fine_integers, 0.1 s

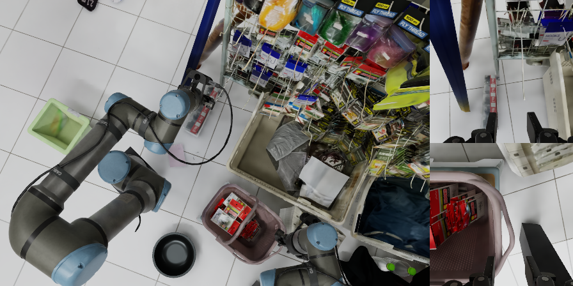R 220 -235 508, -22 -3 -98, 11 -99 1, 35. L 392 345 631, 47 14 -87, 28 -96 0, 34. Camera 125 23 1748, 15 15 -98, 70 -72 0
21952,-23466,50839,30989,1632,-3447,3461,39178,34513,63118,-29419,-4264,-7656,3419

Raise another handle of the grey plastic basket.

21958,-23562,50334,31003,1663,-3415,3384,39166,34908,63219,-29419,-4266,-7670,3406
